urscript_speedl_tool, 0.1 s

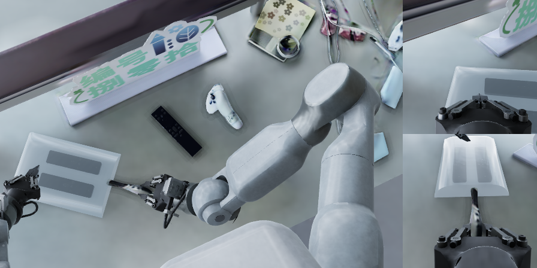R -158 1306 184, -62 77 17, 26 -1 97, 24. L -437 1297 244, 11 71 70, 99 0 -15, 0. Camera 1330, 0 97 25, 100 0 0

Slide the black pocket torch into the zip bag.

speedl(in_tool([0.119, 0.004, 0.104, 0.00, 0.00, 0.00]), a=5) # right
rq_move(255) # right
speedl(in_tool([0.000, 0.000, 0.000, 0.00, 0.00, 0.00]), a=5) # left
rq_move(255) # left
